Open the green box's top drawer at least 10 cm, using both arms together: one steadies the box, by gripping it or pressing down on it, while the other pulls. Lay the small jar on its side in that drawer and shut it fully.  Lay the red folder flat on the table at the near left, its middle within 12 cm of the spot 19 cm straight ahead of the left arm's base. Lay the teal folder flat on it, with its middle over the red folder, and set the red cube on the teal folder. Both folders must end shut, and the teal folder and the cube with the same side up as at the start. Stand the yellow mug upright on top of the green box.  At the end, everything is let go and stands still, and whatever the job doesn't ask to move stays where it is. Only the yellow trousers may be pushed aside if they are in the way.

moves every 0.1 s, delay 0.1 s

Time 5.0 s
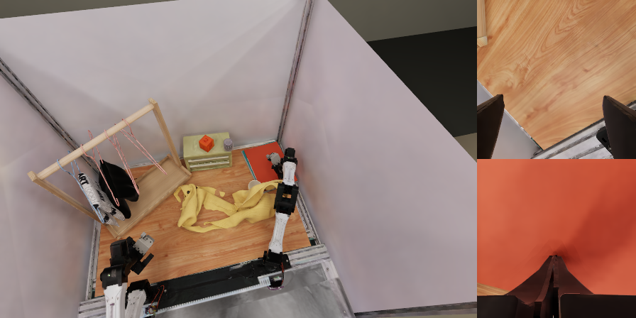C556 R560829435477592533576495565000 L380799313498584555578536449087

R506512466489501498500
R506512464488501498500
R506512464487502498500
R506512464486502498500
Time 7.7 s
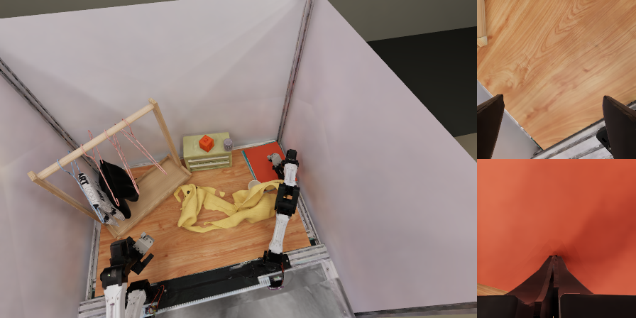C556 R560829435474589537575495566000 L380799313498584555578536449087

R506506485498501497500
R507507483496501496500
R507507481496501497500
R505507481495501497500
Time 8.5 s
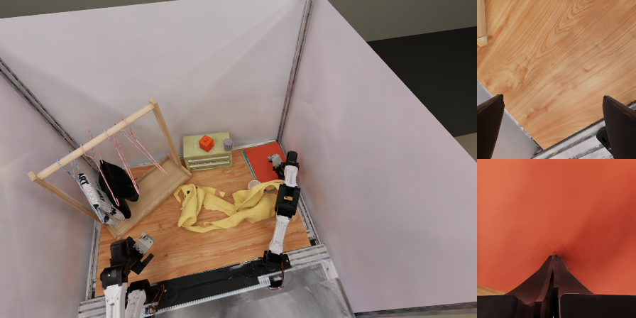C556 R560828434473587541574492566000 L380799313498584555578536449087

R505507481493501496500
R505507481492501496500
R505507481492501496500
R505507481492501496500
R505507482492502497500
R506507481492502497500
R505507481492502497500
R505507482492502497500
R502495489492502497500 L500491502503494496500
R499481497493502497500 L501482504506488493500
R496468501494502499500 L501475505508484490500
R494455504497502500500 L502470506509483489500
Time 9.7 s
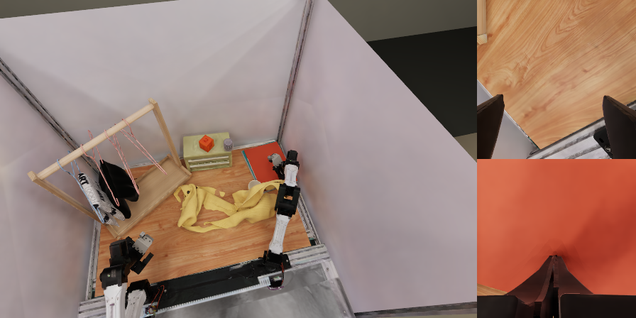C556 R560828435472588538574495567000 L380797313497582556581535453087

R491446504500502501500 L502474505507484489500
R486434505504503503500 L503478504506486488500
R482428504506503505500 L504480504506486488500
R479427503506503507500 L504478504506486488500
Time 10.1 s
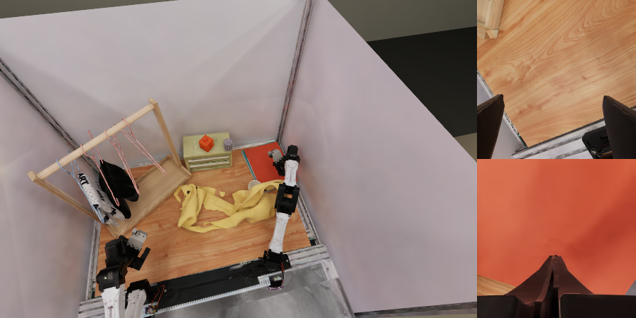C556 R559822437471589536575498566000 L379790315494578562590532469087

R473426500506502507500 L505476505507486488500
R468427497506501507500 L504475505507485488500
R465435492504500506500 L504477505507485488500
R460437488504499505500 L503478504507485488500
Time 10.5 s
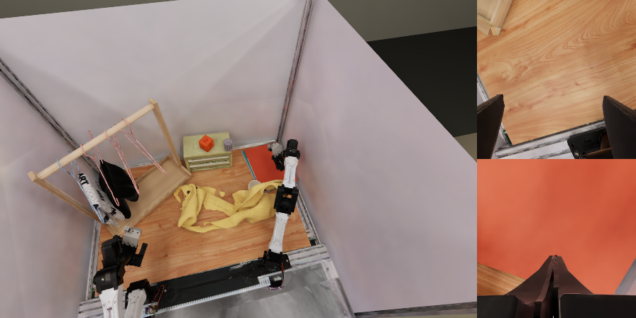C556 R553809440465585539576501565000 L380784316493575566595525482087

R459435487505499503500 L502477504507485489500
R457433485505499502500 L501477505507485489500
R469434487507500500500 L501482504505488492500
R469429487509500500500 L500482504505488492500
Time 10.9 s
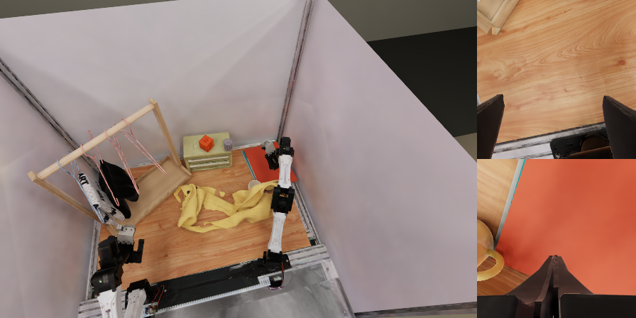C556 R542805438461585535573506568000 L381778317491571570598517495087

R469429484509501499500 L500481504506487492500
R477433485509501499500 L499483503505489494500
R472429485510500498500 L499481504506489493500
R469431481510499497500 L499480504506487492500
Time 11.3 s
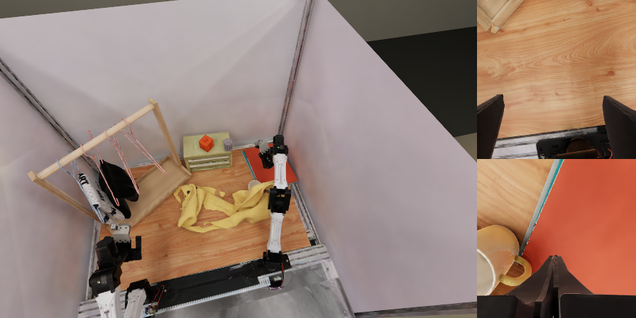C556 R533800436458585533572508569000 L381774318489569572599510506087

R465434475508499496500 L499476505507485491500
R473440477508500495500 L500480505506488493500
R475444476507500495500 L499482504505488494500
R477453472506500494500 L498488502504491496500
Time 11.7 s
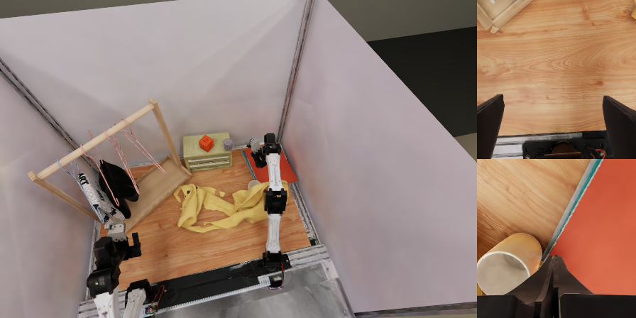C556 R521793433457585531568507573000 L381769319486566574599502517087

R474458468504499493500 L498490502503493497500
R467460463504498492500 L497493502502496498500
R464459465506497492500 L498493502502497499500
R466462464505497492500 L498493502
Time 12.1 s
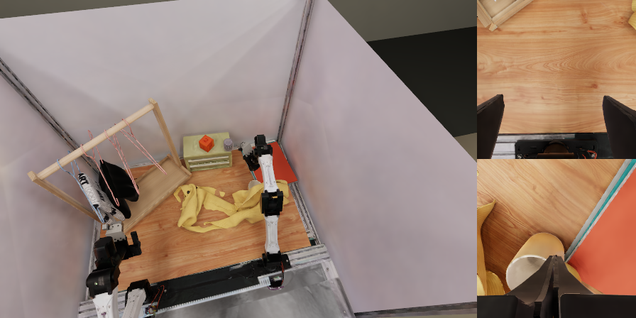C556 R512794426460588524565508576000 L381768319484566574598500521087

R470463467506498492500 L499493502
R483463477507500494500 L499494502
R485467474506500494500 L499496501
R484469473505500493500 L499498501
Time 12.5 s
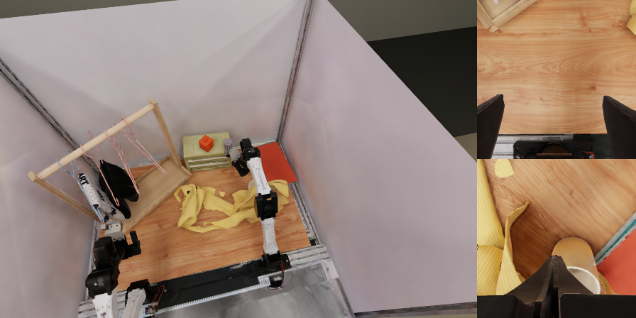C556 R500795418464591518559508580000 L381767320484565574598499522087

R481472470505499492500
R475475467505497492500
R478479467504497492500
R485478472505498492500
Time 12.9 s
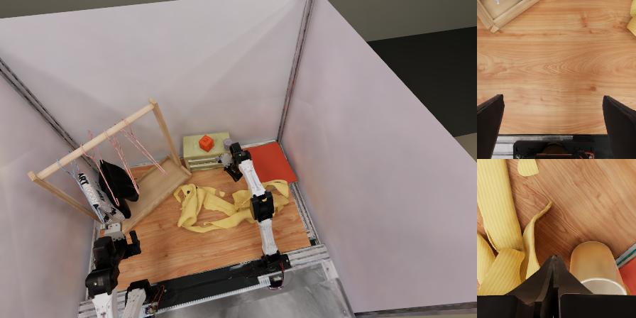C556 R491799410469595511555508583000 L381766320483565574597499523087

R494472483508501495500
R498472486508501495500
R500472487508501496500
R498471489509501496500
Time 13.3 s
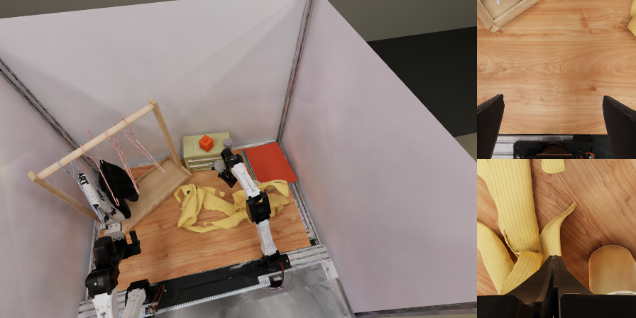C556 R486803404475597506552508585000 L381766320483565574597499523087

R496471489508500497500
R497470491509501498500
R499470493509501498500
R500472493508501498500
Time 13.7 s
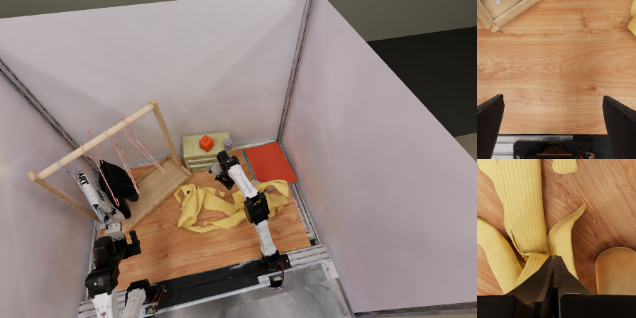C556 R484805401478598504550508586000 L381766320483565574597499523087

R500471494509501498500
R499472494508501499500
R501472495508501499500
R502470497509502500500
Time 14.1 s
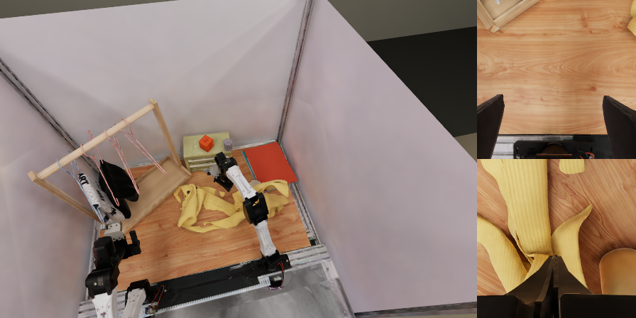C556 R482806400480598503549507587000 L381766320483565574597499523087

R504470498509502500500
R504470499509502500500
R503468500509502500500
R503467500510502500500
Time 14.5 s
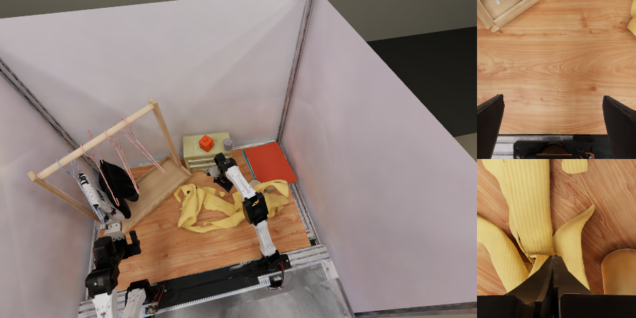C556 R482807399481598503549507587000 L381766320483565574597499523087

R503467500509502501500
R502468500508501502500
R502474500506501502500
R502484500504500501500
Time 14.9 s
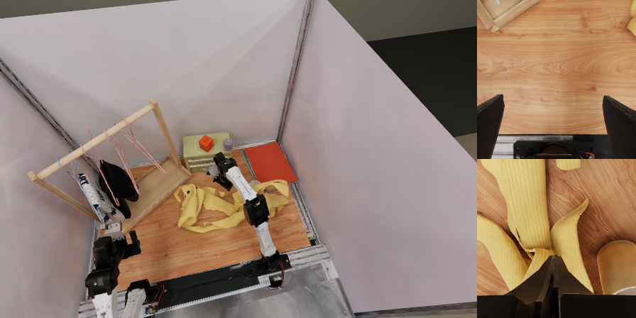C556 R483801399481598509550502586000 L381766320483565574597499523087

R501494499
hold
R500503499
R499503499
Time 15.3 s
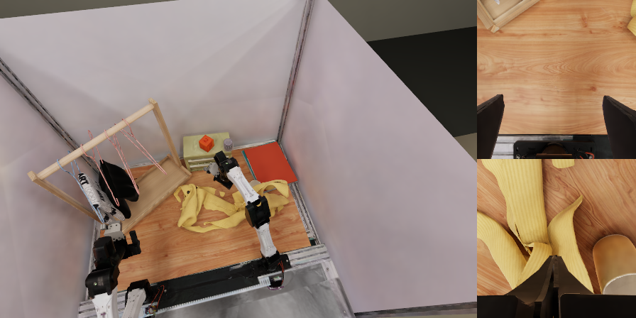C556 R483798399481597512551499586000 L381766320483565574597499523087

R499503499
R499503500
R499503500
R500503500
R500503500
R500502500
R500503500
R499517503498499499500
R498532506498499499500
R498540509497498498500
R496549512498497498500
R495551516499496498500
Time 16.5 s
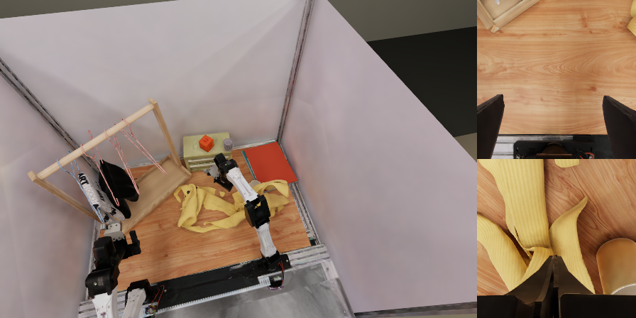C556 R483804399482598509550501587000 L381766320483565574597499523087

R496548514499497498500
R498548512499496498500
R501549509500495497500
R509543501500495497500
